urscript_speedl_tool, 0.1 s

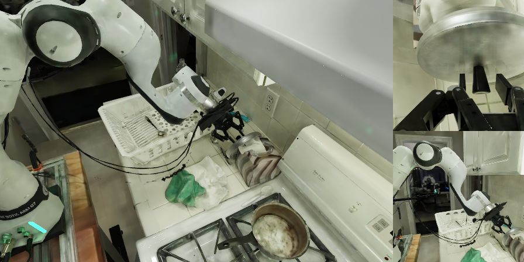R 167 626 607, 67 68 -30, -74 64 -20, 39. Camera 712, 0 69 72, 100 0 0

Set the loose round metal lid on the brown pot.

speedl(in_tool([0.000, 0.000, 0.000, 0.00, 0.00, 0.00]), a=5)
rq_move(137)
